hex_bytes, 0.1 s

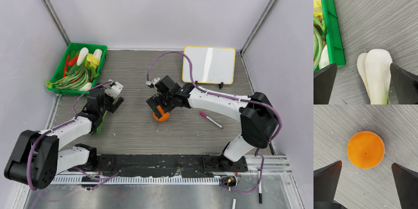R 43 737 400, -34 86 38, 75 0 67, 88. L -248 745 471, 7 46 88, 79 51 -33, 88. Camera 836, 1 87 50, 100 -1 0

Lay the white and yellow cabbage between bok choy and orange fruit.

7F98356F07F47F67F900189F71983E7EB7D36F400C
